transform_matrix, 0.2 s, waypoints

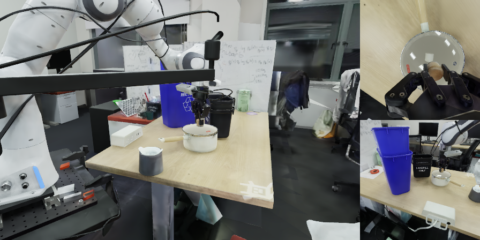R 673 -74 128, -2 0 -100, 25 97 -1, 37. Camera -32 -777 434, 61 74 -29, 77 -64 1
matrix: -0.968 0.251 -0.023 0.673 0.251 0.968 -0.005 -0.074 0.021 -0.010 -1.000 0.128; gripper: 0.037

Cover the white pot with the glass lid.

matrix: -0.968 0.250 -0.024 0.678 0.250 0.968 0.002 -0.074 0.023 -0.004 -1.000 0.119; gripper: 0.000
